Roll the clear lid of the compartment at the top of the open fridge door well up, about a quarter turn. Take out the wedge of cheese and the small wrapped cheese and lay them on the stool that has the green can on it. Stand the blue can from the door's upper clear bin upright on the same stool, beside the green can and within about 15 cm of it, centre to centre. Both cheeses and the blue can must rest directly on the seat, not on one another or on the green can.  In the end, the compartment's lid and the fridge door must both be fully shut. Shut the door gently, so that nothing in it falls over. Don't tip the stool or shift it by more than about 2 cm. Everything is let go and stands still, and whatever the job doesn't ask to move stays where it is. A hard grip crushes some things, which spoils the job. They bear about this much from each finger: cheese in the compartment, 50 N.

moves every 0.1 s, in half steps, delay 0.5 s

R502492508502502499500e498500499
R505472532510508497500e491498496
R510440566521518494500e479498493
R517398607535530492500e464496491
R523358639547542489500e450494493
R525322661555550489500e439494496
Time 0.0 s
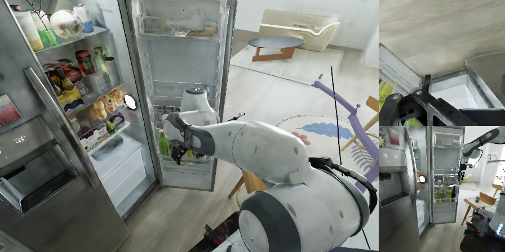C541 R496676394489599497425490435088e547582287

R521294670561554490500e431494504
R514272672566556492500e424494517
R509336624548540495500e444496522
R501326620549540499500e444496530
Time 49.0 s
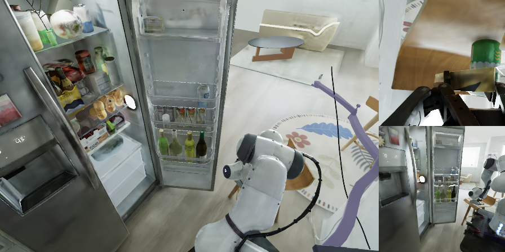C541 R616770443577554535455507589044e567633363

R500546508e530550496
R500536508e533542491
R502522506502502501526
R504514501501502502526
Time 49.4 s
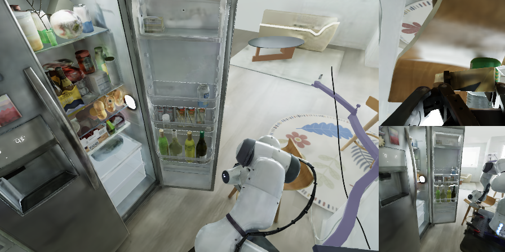C541 R616781443577553535454508589044e569642365

R504506501499502502526
R500504500499502502518
R498506499499502502508
R497508497
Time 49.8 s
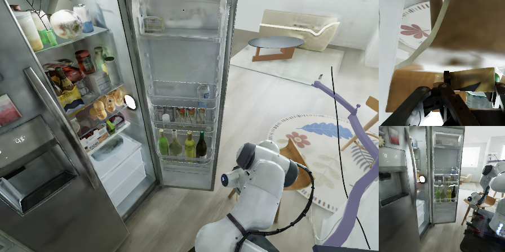C541 R616787444577552536454507589044e570648366

R496508495
R498508494
R501504496
R499502498
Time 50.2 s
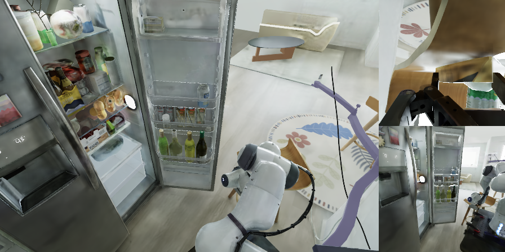C541 R617787445578551536455506589070e571650366

hold
hold
R494474500
R489448497
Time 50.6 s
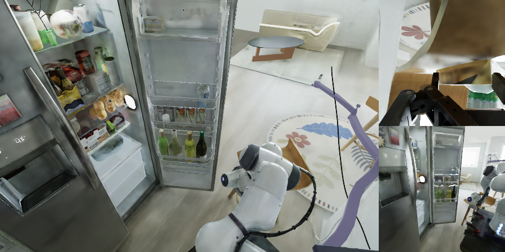C541 R616788444578553535455506589070e573650365

R481410491
R472380483
R464352468e492358456
R459338457e487344445
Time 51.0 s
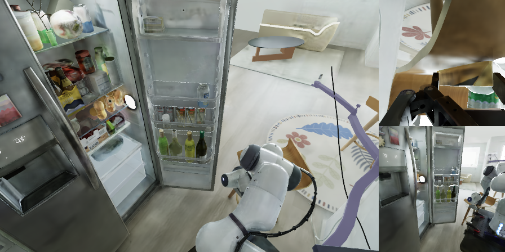C541 R616788444577553535455507589070e573650365

R454332446495504504466
R455332440494504502466
R466376443494504502470
R478422448496504501481
